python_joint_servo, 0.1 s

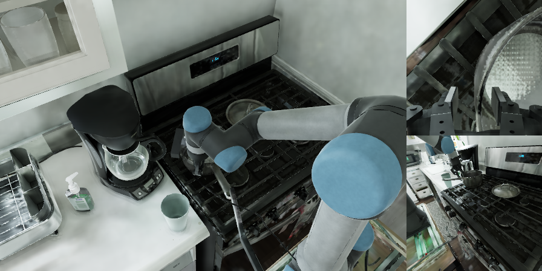R joints -173 -84 124 -136 -98 -39, 452 161 117, 12 -12 -99, 71 -68 17, 34. Camera -59 516 991, 53 -38 -75, -58 -81 0
arm.servo_j([-3.012, -1.466, 2.170, -2.378, -1.702, -0.681])
arm.gripper.move(0.034)

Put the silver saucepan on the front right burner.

arm.servo_j([-3.015, -1.460, 2.174, -2.387, -1.703, -0.684])
